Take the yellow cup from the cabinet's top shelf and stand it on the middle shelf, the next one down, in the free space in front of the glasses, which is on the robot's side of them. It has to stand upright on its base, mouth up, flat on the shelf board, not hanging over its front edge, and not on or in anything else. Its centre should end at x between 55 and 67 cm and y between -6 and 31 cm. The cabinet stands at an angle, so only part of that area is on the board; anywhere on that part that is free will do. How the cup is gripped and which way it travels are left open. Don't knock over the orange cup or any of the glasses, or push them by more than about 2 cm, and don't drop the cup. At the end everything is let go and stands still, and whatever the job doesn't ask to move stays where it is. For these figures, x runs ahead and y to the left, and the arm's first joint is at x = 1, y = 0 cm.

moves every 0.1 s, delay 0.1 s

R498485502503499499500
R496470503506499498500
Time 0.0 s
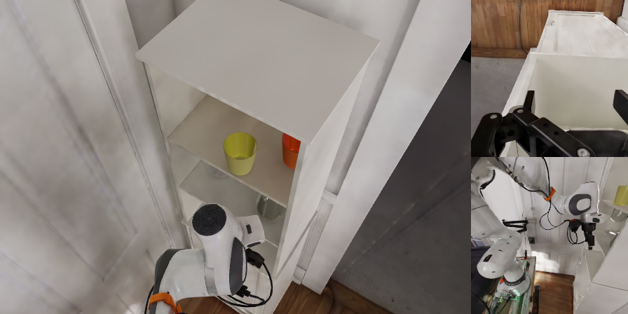C557 R502772348519597515415509552088e481671223

R493449506512497495500
R490432506518496493500
R489426504521495491500
R490426501523494489500
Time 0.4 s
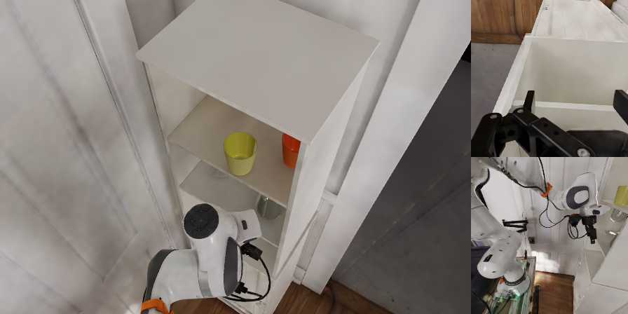C557 R499753353522592532413504550088e478673214

R492432499524494488500
R493439497524495488500
R494442497524495489500
R494443497524496489500
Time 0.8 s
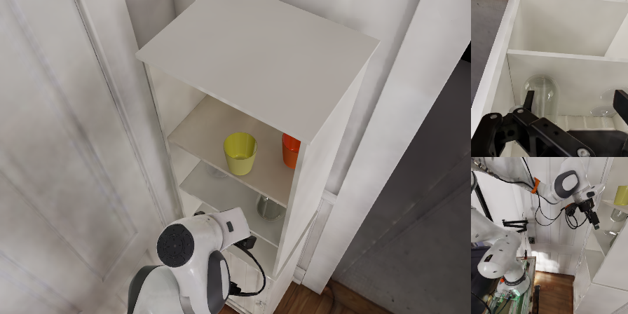C557 R496735355527581552411502545088e474677202

R494440499524496489500
R493437500524496489500
R495434502522497490500
R497433505521497490500
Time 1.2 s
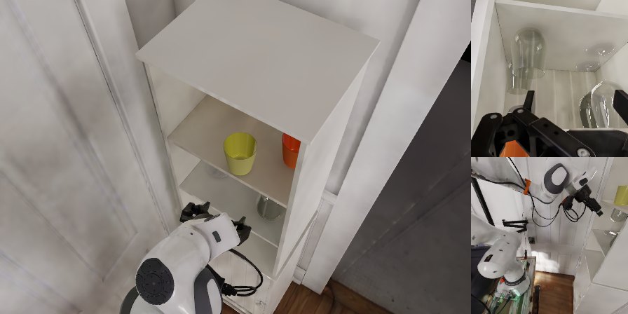C557 R492713357530561573408499539088e470681193

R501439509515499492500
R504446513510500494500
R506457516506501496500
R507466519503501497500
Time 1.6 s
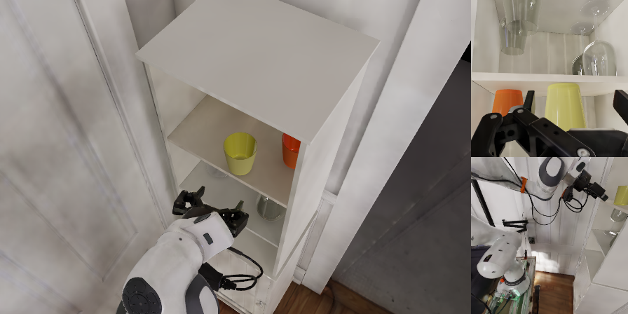C557 R492699358532551580407499538088e468683191

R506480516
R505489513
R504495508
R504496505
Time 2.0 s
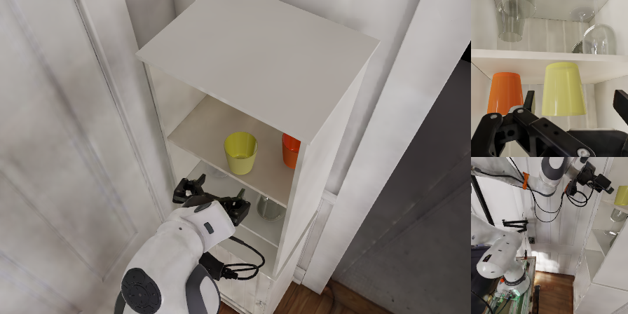C557 R493695362531550580407498538088e468681194

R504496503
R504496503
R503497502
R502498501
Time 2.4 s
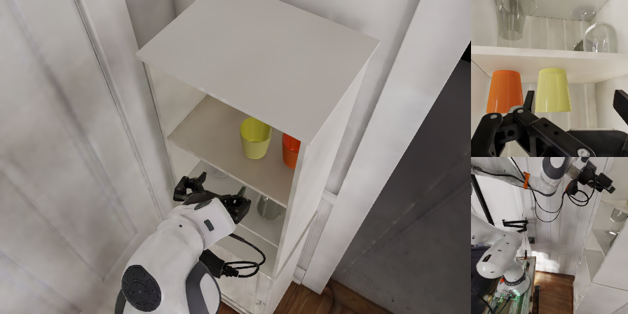C557 R493695362533550580407499538088e468681195

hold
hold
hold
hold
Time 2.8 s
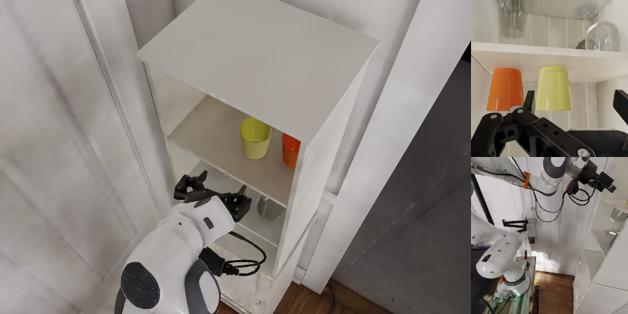C557 R494694362533550580408500538088e468681195

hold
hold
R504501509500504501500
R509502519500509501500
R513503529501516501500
